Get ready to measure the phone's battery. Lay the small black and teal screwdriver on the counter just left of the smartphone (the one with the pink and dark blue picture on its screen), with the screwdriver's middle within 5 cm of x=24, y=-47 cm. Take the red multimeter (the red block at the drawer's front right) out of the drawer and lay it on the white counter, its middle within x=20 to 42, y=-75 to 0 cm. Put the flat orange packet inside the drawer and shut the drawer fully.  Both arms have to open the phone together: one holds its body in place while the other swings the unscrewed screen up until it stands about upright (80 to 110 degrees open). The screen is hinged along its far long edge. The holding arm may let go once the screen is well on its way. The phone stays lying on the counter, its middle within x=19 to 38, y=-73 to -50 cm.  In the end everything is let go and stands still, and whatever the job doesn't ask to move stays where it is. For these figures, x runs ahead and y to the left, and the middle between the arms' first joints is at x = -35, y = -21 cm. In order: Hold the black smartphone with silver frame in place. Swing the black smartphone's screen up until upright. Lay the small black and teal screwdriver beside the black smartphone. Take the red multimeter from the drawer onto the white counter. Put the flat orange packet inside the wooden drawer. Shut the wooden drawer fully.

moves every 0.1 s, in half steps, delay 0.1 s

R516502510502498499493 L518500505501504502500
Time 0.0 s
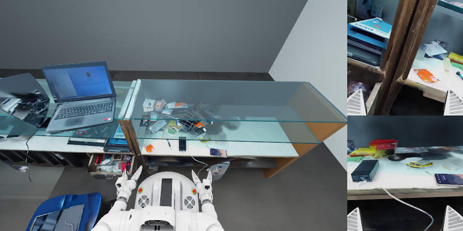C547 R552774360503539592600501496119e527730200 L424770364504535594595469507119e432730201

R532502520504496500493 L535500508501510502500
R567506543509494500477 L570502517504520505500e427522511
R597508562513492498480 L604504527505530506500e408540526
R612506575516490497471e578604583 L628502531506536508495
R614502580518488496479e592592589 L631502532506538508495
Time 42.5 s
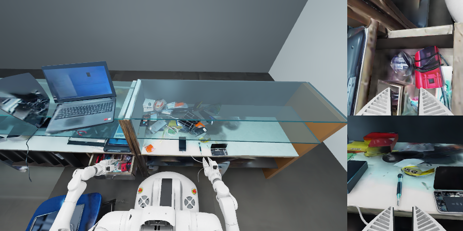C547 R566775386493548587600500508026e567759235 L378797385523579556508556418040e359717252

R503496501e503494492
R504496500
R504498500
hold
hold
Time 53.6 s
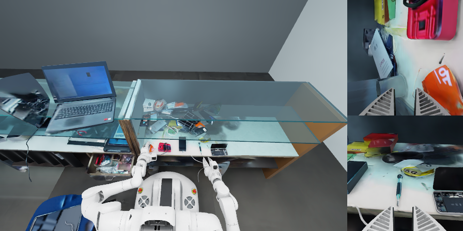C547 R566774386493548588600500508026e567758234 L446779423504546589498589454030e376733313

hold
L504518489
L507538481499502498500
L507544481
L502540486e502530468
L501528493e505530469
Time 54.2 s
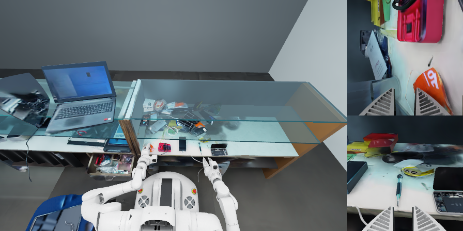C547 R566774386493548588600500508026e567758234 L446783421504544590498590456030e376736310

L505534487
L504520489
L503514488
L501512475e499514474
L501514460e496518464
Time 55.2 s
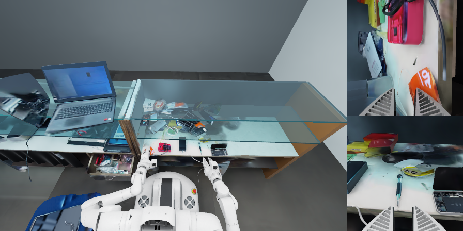C547 R566774386493548588600500508026e567758234 L446785414504544590498590456029e376742301

L506506486
L505490491
L505476496
L500478487504500500500e498508477
L498490472506500499500e498516454
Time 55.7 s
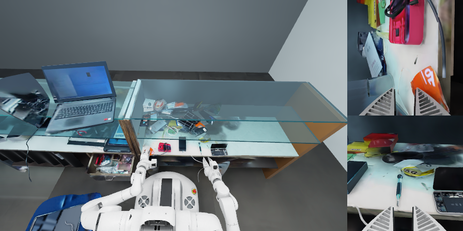C547 R566774386493548588600500508026e567758234 L446781412504543590498590457029e375744296

L502510439505502497500
L498506423511502499500
L492510419511500499500
L494512423508500498500e493510412
L495510444506500499500e498510423
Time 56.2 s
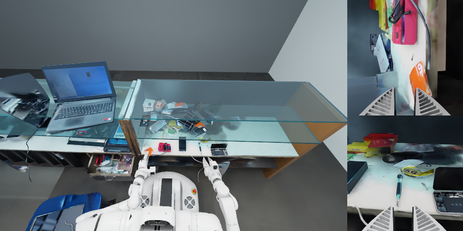C547 R566774386493548588600500508026e567758234 L445780398505534594498594466029e373746284

L504518454
L501508479
L501500493
Le502502490
hold
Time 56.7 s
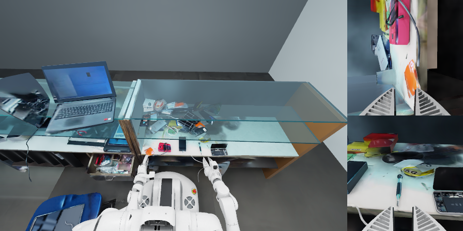C547 R566774386493548588600500508026e567758234 L445781392505533594498594467029e373747275

L503504496
hold
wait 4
L499516498506500499500
L499530494513500500500
L498552487515500499500
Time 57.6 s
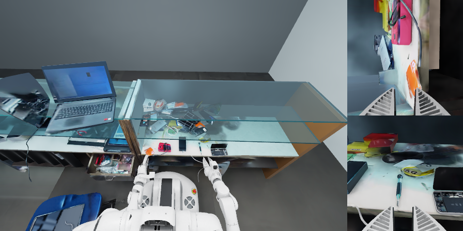C547 R566774386493548588600500508026e567758234 L445782392505529596499596471029e374748272

L500560487517500498500e525522450
L500544504511500499500e523520469
L502532517
L500508533
L501498539
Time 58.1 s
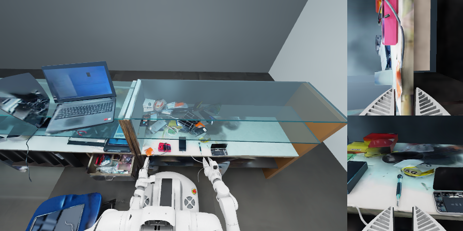C547 R566774386493548588600500508026e567758234 L445791393506520598499598480029e378751266

L500498538
L500500533
L499500521
L497500508
L499502503500498500495
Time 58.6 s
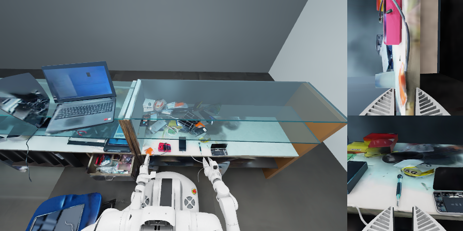C547 R566774386493548588600500508026e567758234 L445790399506519598499598481029e379753270

L499504503500500500495
L496502502501500502492
L496500502501500502492
L498500501500500500492
L500500500500500500493
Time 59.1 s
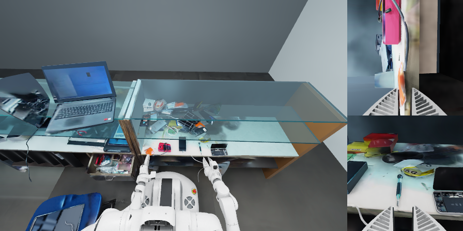C547 R566774386493548588600500508026e567758234 L445791400506519598499598481016e379753271

L500500500500500500494
L500500500500500500495
L500500500500500500495
L500500500500500500495
hold
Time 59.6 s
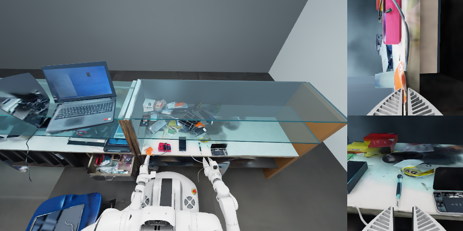C547 R566774386493548588600500508026e567758234 L445791400506519598499598481003e379753271

hold
hold
L500500500500500500506
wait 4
L499490489496500500500
L499480479494500501500
L493466459491498500500
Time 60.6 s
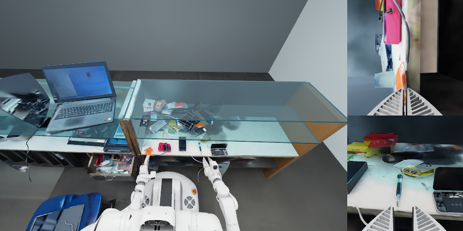C547 R566774386493548588600500508026e567758234 L445790399506521598499598479003e378752270

L488462443489496501500
L467464427489492501500
L446472415487486500500
L420486434479486499500e469454449
L400496464474486497500e452430461
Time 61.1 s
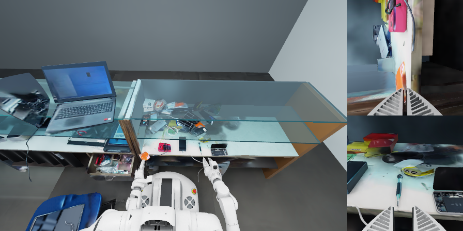C547 R566774386493548588600500508026e567758234 L435781384498531595501595469003e372745266

L421514474474494497500
L432512488478496500500
L437508495480498501500e470436479
L439510498479498499500e482448458
L450530484472502498500
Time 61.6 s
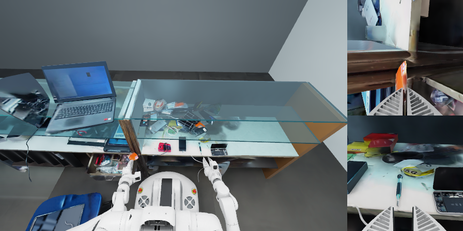C547 R566774386493548588600500508026e567758234 L413780383491548587504588452002e361726261

L452524488473504500500
L452526488473506500500
L446524490473506500500
L440524491469508500500
L433524495464510499500
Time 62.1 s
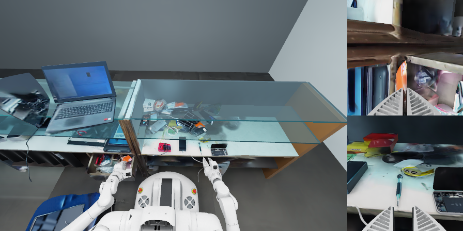C547 R566774386493548588600500508026e567758234 L398784382495567574502574433002e359715252

L448516498476508501500
L469504504487506502500
L489502501493504499500
L497500504
hold
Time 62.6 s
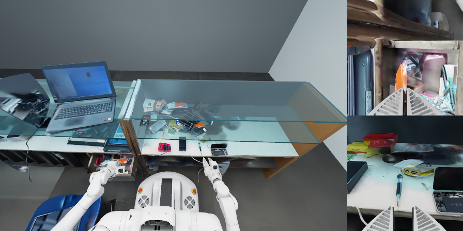C547 R566774386493548588600500508026e567758234 L389787381498579562499562421002e358711252

hold
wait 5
L502516504496502497500
L501532506494504492500
L502562513488506484500
L501584515483506479500
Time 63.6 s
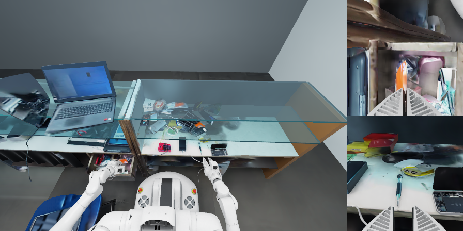C547 R566774386493548588600500508026e567758234 L390792382504581558500558419002e357711254

L497582521487506482500
L497578526488506484500
L496570529493504490500
L492556535e501516544
L497548526e505522533
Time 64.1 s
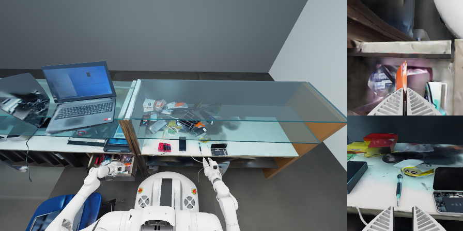C547 R566774386493548588600500508026e567758234 L390815386518586548504548412002e357713265

L493538528502500499500
L494528520
L494518516
L499510507
L499502503
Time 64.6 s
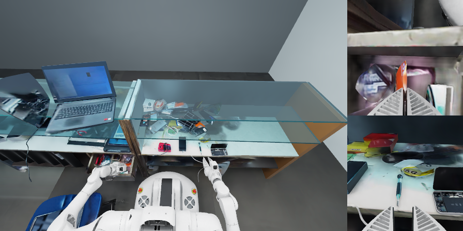C547 R566774386493548588600500508026e567758234 L390823390519585548505548413002e358717271

hold
hold
hold
L500502500501500502514
L500502500501500502510
hold
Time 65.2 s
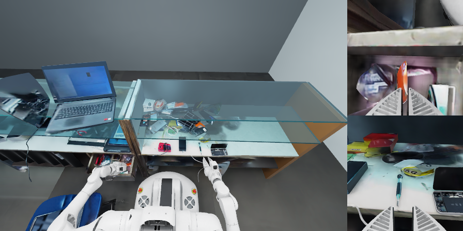C547 R566774386493548588600500508026e567758234 L390823390519585549505549413010e358717271

hold
hold
hold
L502508499495502498508
L504514498489502496508
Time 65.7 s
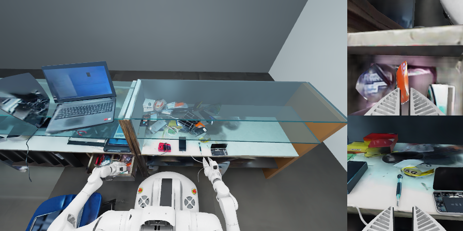C547 R566774386493548588600500508026e567758234 L390824390518586548504548412014e358717272

L502510504487502495515
L502510508487502495512
L500504509489500496509e505516524
L500498509494500496505e506518513
L500484504502500499500
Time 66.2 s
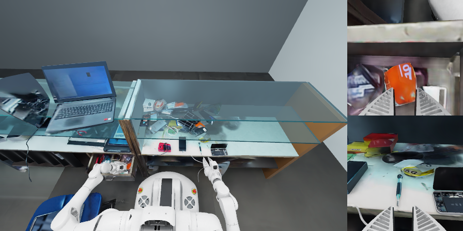C547 R566774386493548588600500508026e567758234 L390828389522590538504538408032e358718278

L496470500
L495454485506500504500
L492438479511500504500
L494444461511504504496e498496421
L488444452512504506500e505508409
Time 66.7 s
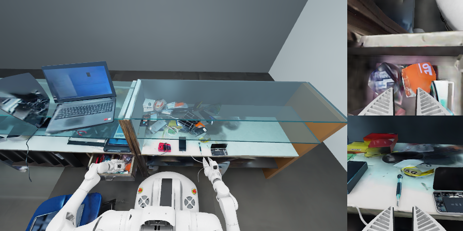C547 R566774386493548588600500508026e567758234 L388814390519587546503546411032e357715270

L492448446513504505491
L492450446515504504493
L495470458510502502495
L500484471504502500500
L498490487
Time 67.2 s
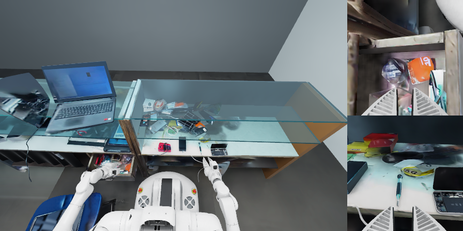C547 R566774386493548588600500508026e567758234 L385801381517581556498557418021e359717250

L499498494
hold
hold
hold
hold
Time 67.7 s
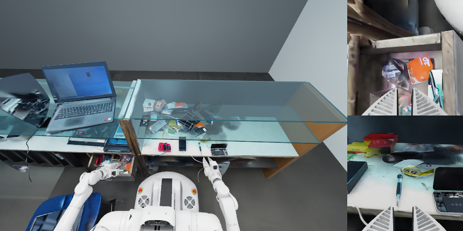C547 R566774386493548588600500508026e567758234 L385800380517581556498557418020e360717247

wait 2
L498500483
L497500466503498501500
L496506431503498501488
L495508407504498500488
L492520401503498501488
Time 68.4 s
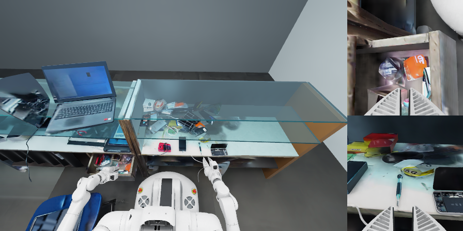C547 R566774386493548588600500508026e567758234 L383799371516579559498560420009e364717238

L491528409503498501494
L490550443e536508450
L486574471e518524487
L485568501
L485556516
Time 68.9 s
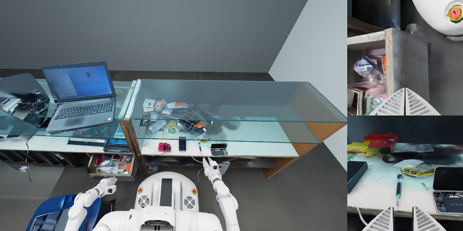C547 R566774386493548588600500508026e567758234 L381810356515578560498561421000e372718223

L492530530
L498508537
L499500534
L498500528
L498500528
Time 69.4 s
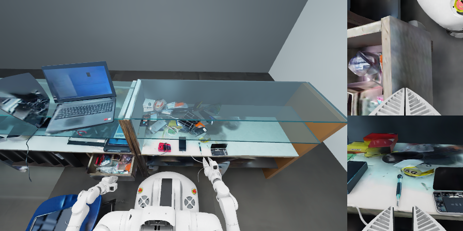C547 R566774386493548588600500508026e567758234 L380816362515578561497562421000e369722230

L500500531
L500500538
L501500544
L501498553
L500496560
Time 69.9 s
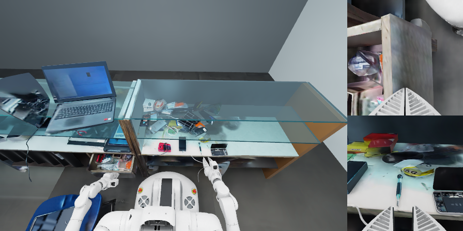C547 R566774386493548588600500508026e567758234 L380816371514579560497561421000e367724237

L500494564
L500494564
L498494565e493520554
L498494565e494520556
L499492567
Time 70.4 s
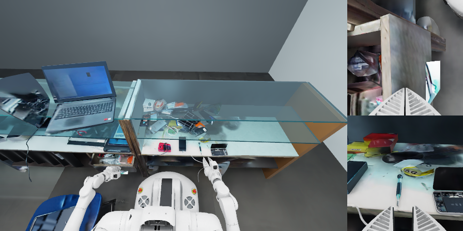C547 R566774386493548588600500508026e567758234 L380817385515579560497561421000e364728250

L497492568
L497490559
L497490548
L497492539
L497492535
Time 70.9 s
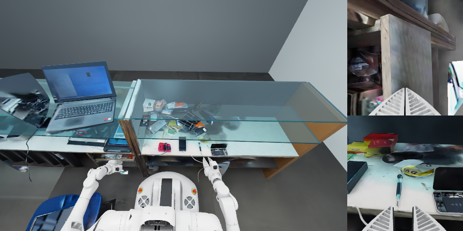C547 R566774386493548588600500508026e567758234 L381817397515579560497561421000e362730262

L497494530
L497494526
L498494519
L498494514
L499496512
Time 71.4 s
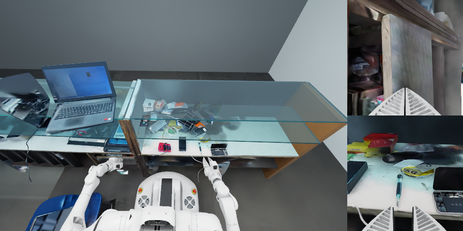C547 R566774386493548588600500508026e567758234 L381816402515578560497561421000e362730267

L499496512
L498498510
L499498507
L499498507
L499498507
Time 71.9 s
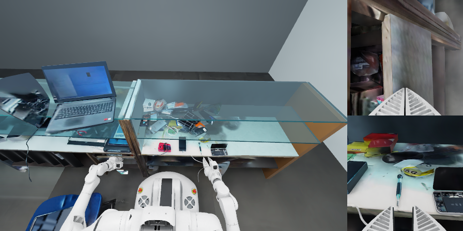C547 R566774386493548588600500508026e567758234 L381816403515579560497561421000e362730267

L499498507
L499498507
L499498507
L499498507
L499498507
L499498507
L499498507
L499498507
L499498507
L497490495504498498514
L497484484506498499507
L501474455509498500515
L503468432510496502511
L506484421507496501516
L505488429507498501511
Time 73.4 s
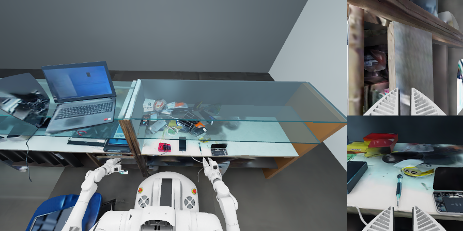C547 R566774386493548588600500508026e567758234 L380808395512574567498567426018e363729255

L503492450504498500509
L505498464502500499505
L501498484
L502502495
hold
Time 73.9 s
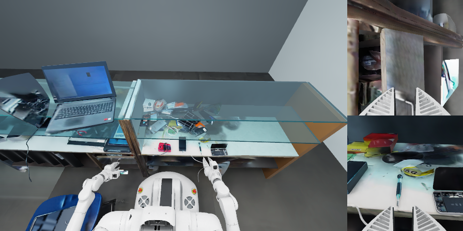C547 R566774386493548588600500508026e567758234 L380806386512571569498570428029e366728243

hold
hold
hold
hold
hold
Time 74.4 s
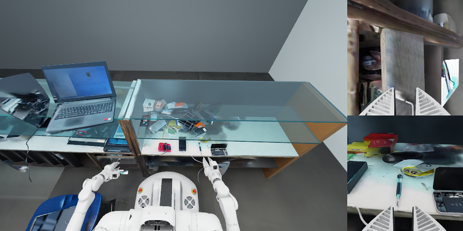C547 R566774386493548588600500508026e567758234 L380806386512571569498570428029e366728243

hold
hold
hold
hold
hold
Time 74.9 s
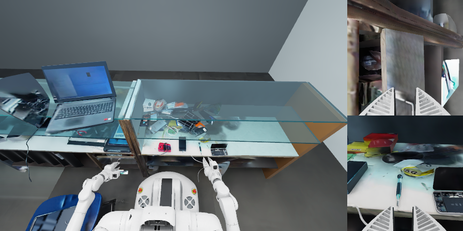C547 R566774386493548588600500508026e567758234 L380806386512571569498570428029e366728243

hold
hold
hold
hold
hold
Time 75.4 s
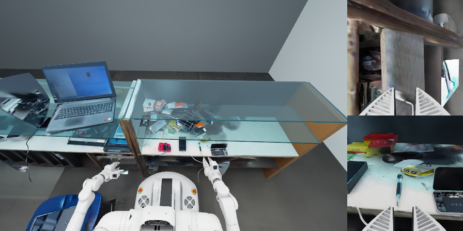C547 R566774386493548588600500508026e567758234 L380806386512571569498570428029e366728243

done
